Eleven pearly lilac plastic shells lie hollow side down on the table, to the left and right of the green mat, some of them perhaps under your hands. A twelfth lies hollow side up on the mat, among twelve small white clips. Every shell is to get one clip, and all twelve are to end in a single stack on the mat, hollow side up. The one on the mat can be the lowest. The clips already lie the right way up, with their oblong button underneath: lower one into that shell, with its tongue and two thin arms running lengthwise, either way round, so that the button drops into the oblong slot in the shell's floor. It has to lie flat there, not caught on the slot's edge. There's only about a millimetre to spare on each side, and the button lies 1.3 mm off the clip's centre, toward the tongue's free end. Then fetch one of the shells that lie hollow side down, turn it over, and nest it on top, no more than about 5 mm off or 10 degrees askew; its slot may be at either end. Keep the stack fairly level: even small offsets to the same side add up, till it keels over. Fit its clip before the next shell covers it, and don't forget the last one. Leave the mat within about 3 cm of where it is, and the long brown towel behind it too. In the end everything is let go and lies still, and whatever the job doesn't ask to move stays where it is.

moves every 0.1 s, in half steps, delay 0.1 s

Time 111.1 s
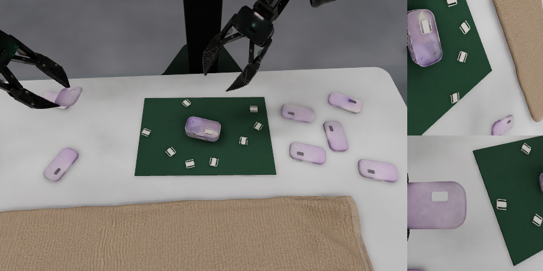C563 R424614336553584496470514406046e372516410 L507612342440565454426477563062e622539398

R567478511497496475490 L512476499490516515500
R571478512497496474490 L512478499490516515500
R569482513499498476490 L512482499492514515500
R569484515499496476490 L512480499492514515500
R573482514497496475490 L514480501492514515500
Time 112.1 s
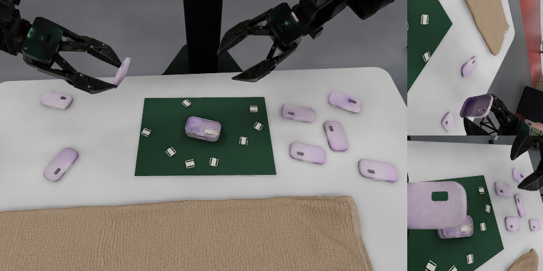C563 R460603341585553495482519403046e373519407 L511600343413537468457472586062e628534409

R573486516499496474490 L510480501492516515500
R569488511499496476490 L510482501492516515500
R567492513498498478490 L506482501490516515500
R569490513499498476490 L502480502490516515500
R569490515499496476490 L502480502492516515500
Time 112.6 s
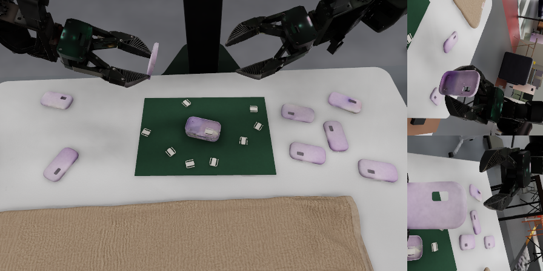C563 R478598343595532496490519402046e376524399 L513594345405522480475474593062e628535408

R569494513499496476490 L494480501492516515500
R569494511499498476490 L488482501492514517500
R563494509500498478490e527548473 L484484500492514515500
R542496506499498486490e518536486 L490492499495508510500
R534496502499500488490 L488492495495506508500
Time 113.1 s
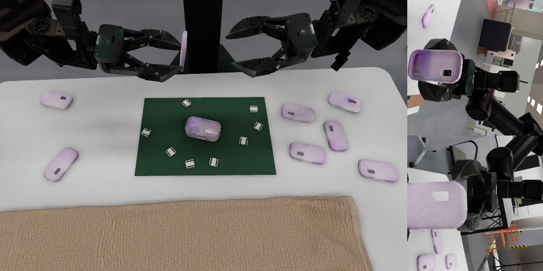C563 R494595346599513498496519402046e383533390 L511591346401509492490478597062e624540404

R534498500499498488490 L488494499495508508500
R534498502499498488490 L486494497495508508500e485526490
R526498501499500492490 L490496497497506508500e487524493
R520500500499500494490 L490496497497504506500
R518498498499500494490 L492496497497504506500
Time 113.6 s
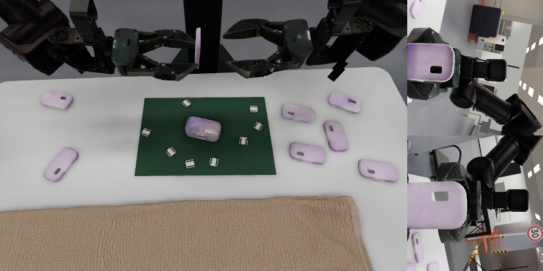C563 R501594347600505499499518402046e386538387 L509590346400504497497480598062e622544402

R516498498499500494490 L492496497497504506500
R514498499501500494490 L492496497
R514500499501500494490 L492494497498502504500
R514500499 L494494497498504504500
R508500497 L494496497
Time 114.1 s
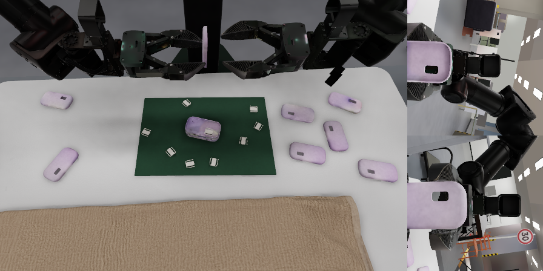C563 R504594347600501500500518402046e389541385 L508590346400501501501482598062e621546401

R502498496 L496496496
L498494496
L498494496
L498494498
L498496498
L498496498
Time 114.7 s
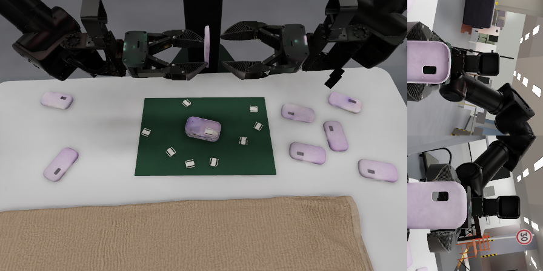C563 R505594347600500500500518402046e389541384 L507590346400501501501482598062e620546400

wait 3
L490498501
L482496502
L479496504
L483498504500500502500
L485500504
L489502505
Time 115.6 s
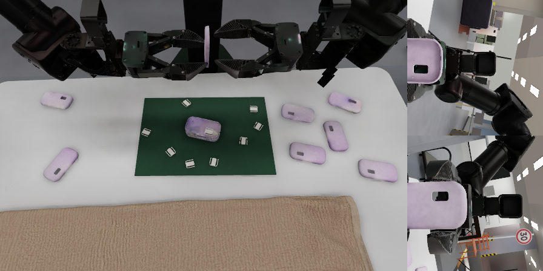C563 R505594347600500500500518402046e389541384 L503589346400499500500483598062e619547399

L489502505
L487504505
L489504505
L496504504
L500504502500500500477
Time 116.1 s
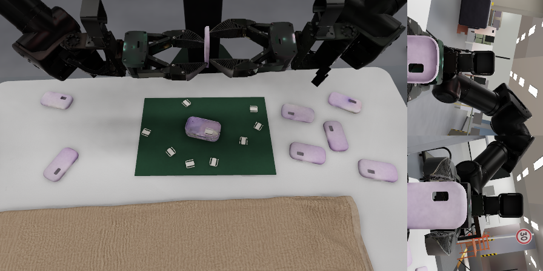C563 R505594347600500500500518402046e389541384 L501588346400499500500483598062e618548398

L500504502500500500477
L500504502500500498482
L500504502500500498493
L500504502500500500493
L500502502500500500493
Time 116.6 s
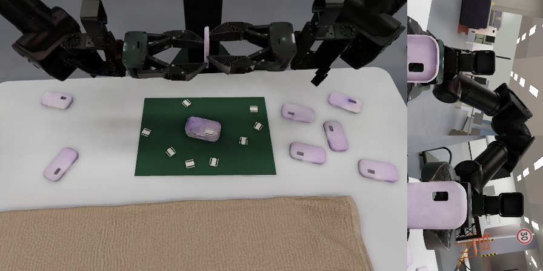C563 R505594347600501500500518402046e389541384 L501589346400499500500483598046e618548398

hold
hold
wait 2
R500500500500500498514
R500500500500500498514
R500500500500500500511
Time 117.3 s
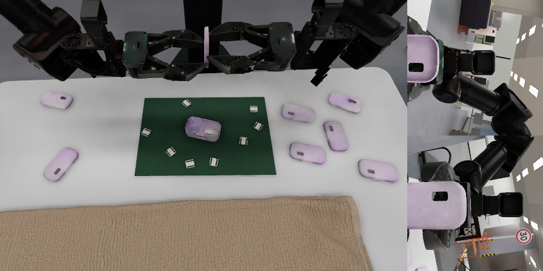C563 R505594347600499500500518402054e389541384 L501589347400500501501482598046e618548398

R498502500500500500505 L500496498
L500496498
L500498496
L502498496
hold
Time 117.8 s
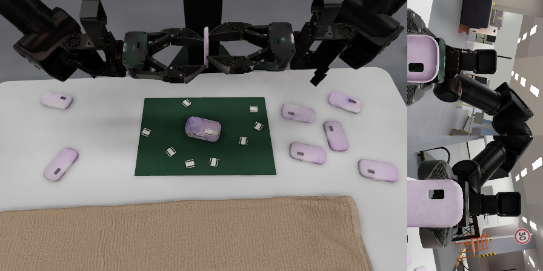C563 R505594347600500500500518402058e388540385 L501589346400500500500483598046e619547398

R490502499499500508500 L508500499499502492490
R478502500500500516500 L516502498496504481490
R460500496499502524500 L523506490493506471490
R452500493499502530500 L528510483490508465490
R447502484499502532500 L525516474488508464490
R446502478499502530500 L521520472490508465490
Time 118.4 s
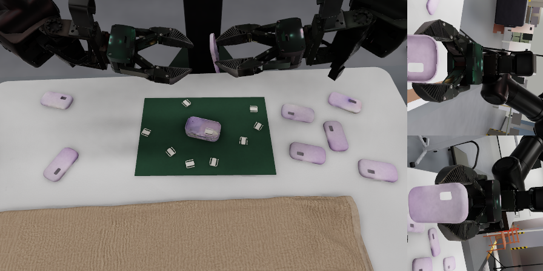C563 R495596345598522499494518402058e382531390 L507594344403525505502487599046e622540397

R447508470499502530470 L515526473490510463490
R449512466499502530470 L511524469490510463490
R456514463499502530476 L505524468490510465490
R460516460499502532490 L503526470490510465490
R465516454497500532500 L501528474490510465490
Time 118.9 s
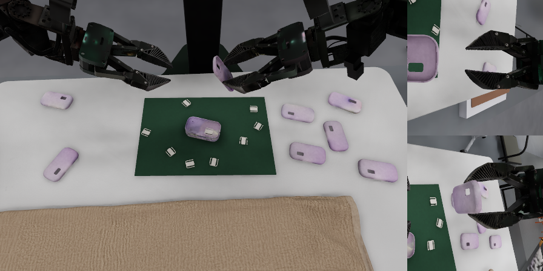C563 R481602336586551497487516402029e379522392 L511603337419559509507493600046e618534389

R469518450497500530500e508488483 L499530474490510465490
R471522449499502532500e513492475 L499532476490510463490
R473524449499502532500 L499532476492510463490e461496452
R479524448497502530500 L497532475492510463490e455498451
R478528445499502530500 L495532475490508465490
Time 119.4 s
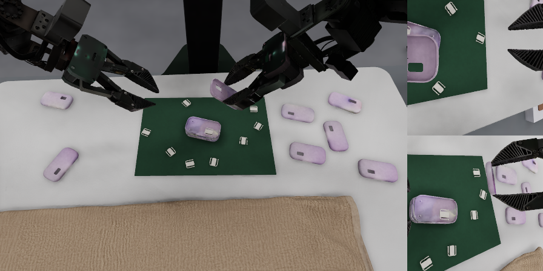C563 R475609325570571495482512402029e383518385 L512612331441580510512497599046e610531378

R479530448499502532500 L497532475490508465490
R482530446499502532500 L499536476492508463490
R487532450499500532500 L498538478492510463490
R487536450499502532500 L498538480492510463490
R493522471500500518500 L501522488494506477490
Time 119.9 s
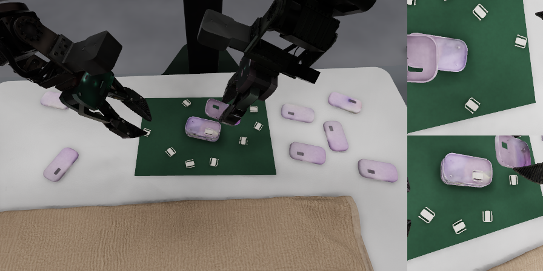C563 R470617313548588494478506403029e393516373 L511621326470595506519499598046e595529366

R492522477500500516500 L501520490494504479490
R487530472500502520500 L508524485495504475490
R495528473500500520500 L497524492494506477490
R496516483501500512500 L503514490496504485490
R495518491499502510500e517512488 L503512494497502488490
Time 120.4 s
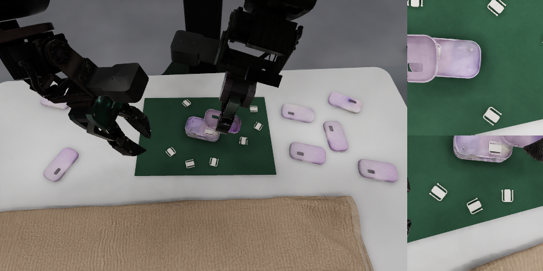C563 R469622307536593495477503403029e402516365 L511626324486599503523500597046e583528360

R493520493499502512500e517514490 L503512492497502488490
R500520496501500510500 L500512496497504488490
R501514492501500508500 L505512494497502490490
R497514492499500508500 L503510494497502490490
R497514494499500508500 L503510494497502490490
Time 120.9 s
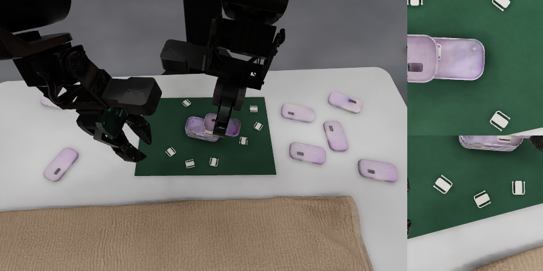C563 R468626306528596494476501403029e406518362 L511629323495600502525499597046e577528358

R496518496501500508500 L502510496497502490490
R496512496499500506500 L504506496497502492490
R496506500 L502502496
R496502502 L502500496
R496502502 L502500496
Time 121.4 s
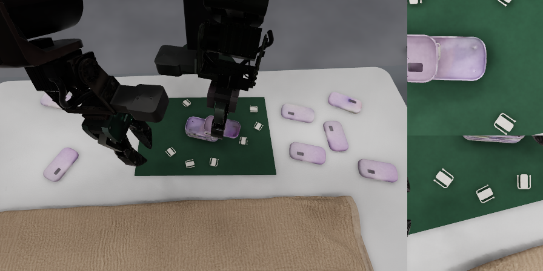C563 R468628305524597494476500403029e409518361 L511631323500600501526499597046e573528357

R496502502 L502498496
R496502502 L502498496
hold
hold
hold
